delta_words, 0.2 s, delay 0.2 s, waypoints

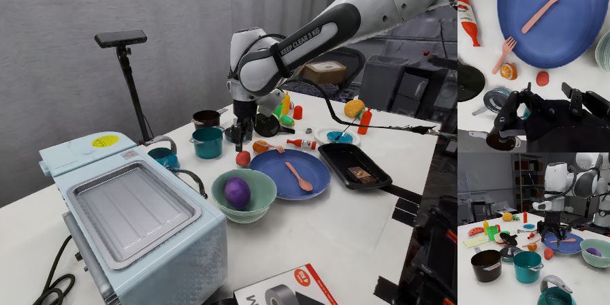R 43 408 687, 0 100 2, -46 1 -89, 78. Camera 492, -1 54 84, 100 2 0

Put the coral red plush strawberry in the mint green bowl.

R left 4 down 5 away 3 tipnear 1 open 1
